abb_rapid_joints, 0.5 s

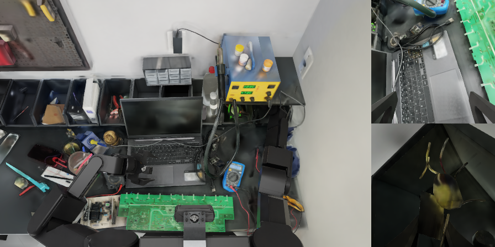R joints -50 16 -7 -34 -37 -3 33, 709 -394 91, 84 1 -55, -34 -78 -53, 25. L joints 28 -49 -30 109 37 -65 -34, 337 146 173, 14 -73 -67, -91 17 -38, 84. Camera -22 20 1180, 49 -1 -87, -2 -100 0
T_ROB_R: MoveAbsJ [-49.6,15.8,-6.6,-34.3,-37.3,-2.9,33.0], vmax, fine, tool0;
T_ROB_R: g_MoveTo 24.7;
T_ROB_L: MoveAbsJ [28.2,-49.1,-30.1,109.4,37.5,-65.0,-34.4], vmax, fine, tool0;
T_ROB_L: g_MoveTo 83.9;

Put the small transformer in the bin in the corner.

T_ROB_R: MoveAbsJ [-51.7,18.5,0.0,-28.9,-31.9,3.0,34.2], vmax, fine, tool0;
T_ROB_R: g_MoveTo 8.7;
T_ROB_L: g_MoveTo 85.5;
